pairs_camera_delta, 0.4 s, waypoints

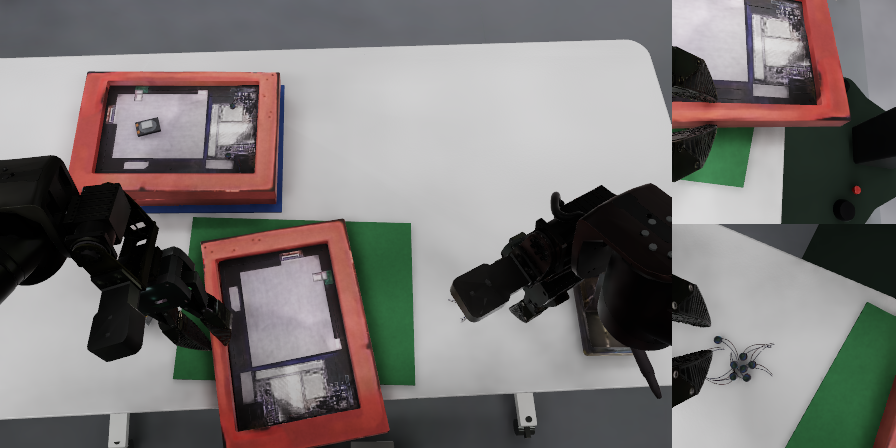R 240 102 840, -2 39 92, -48 -81 33, 23. L -165 160 829, 36 64 68, -93 29 23, 22. Camera 859, 2 -39 -92

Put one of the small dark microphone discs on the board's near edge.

R: position x=+1 y=+10 z=+32 rotation rx=-0.1 ry=+0.0 rz=+0.1 grip=-1 | L: position x=+11 y=-6 z=-45 rotation rx=+0.4 ry=-5.0 rz=-12.3 grip=-22
